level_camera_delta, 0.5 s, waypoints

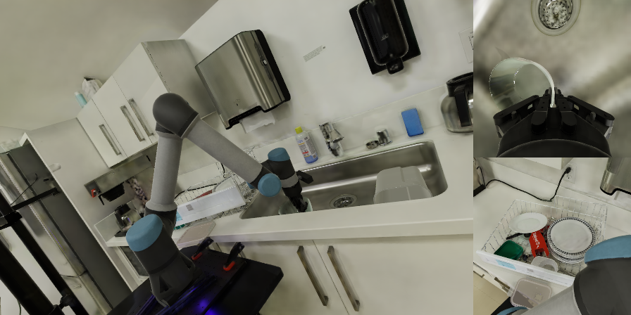R 55 511 947, -3 99 14, 26 14 -95, 6. Camera 572, -9 18 98, 89 45 0

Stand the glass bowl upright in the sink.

R497504499500500501494
